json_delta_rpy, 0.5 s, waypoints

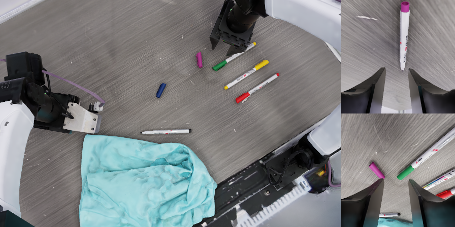R 340 -278 61, 15 0 -99, -79 -60 -12, 38. L 427 184 49, 6 -2 -100, -74 67 -6, 35. Camera 146 0 759, 16 -10 -98, -53 -85 0

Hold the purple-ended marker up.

{"right": {"position": {"x": 21.5, "y": 47.4, "z": -10.5}, "rotation": {"roll": -0.8, "pitch": 3.3, "yaw": 20.7}, "grip": 0.44}, "left": {"position": {"x": -5.5, "y": 0.9, "z": -28.2}, "rotation": {"roll": 1.1, "pitch": 3.6, "yaw": 0.8}, "grip": 0.40}}
